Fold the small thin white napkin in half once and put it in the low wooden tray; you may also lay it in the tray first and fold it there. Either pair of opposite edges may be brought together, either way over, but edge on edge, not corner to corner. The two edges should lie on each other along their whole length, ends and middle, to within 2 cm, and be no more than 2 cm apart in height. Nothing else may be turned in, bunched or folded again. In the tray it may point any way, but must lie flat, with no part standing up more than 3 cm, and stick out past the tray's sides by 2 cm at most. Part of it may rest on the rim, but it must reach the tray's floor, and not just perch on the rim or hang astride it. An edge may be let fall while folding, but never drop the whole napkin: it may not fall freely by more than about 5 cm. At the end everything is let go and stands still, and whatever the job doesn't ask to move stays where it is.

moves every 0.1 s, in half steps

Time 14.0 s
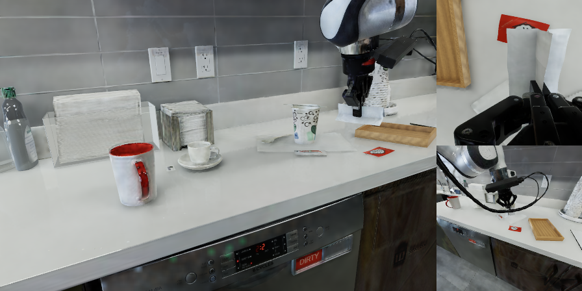C517 R598545446519596522431529434003e590442319

R575496569518496484497
R562498560515496486497
R564500563515496486497
R566500567516496485497
R574500573518496484497
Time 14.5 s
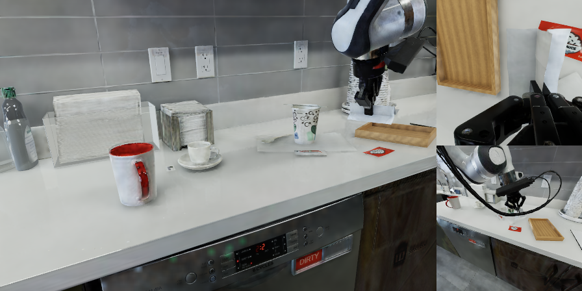C517 R610546454526592529433538436003e591445324

R560500564515496486497
R561502566516496485497
R564500569517496486497
R572500575519496485497
R560500564516496488497
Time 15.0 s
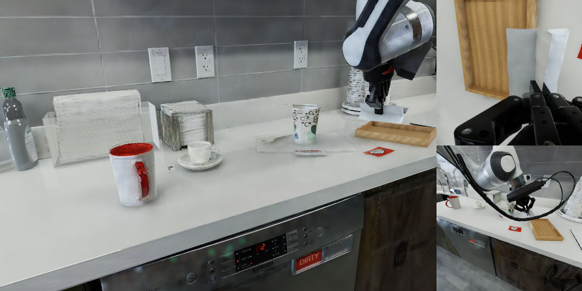C517 R623548464532588535437547439003e592450331

R563500567515496486497
R565500570516496485497
R571500576518494484497
R559500566516494485497
R561500569516496485497
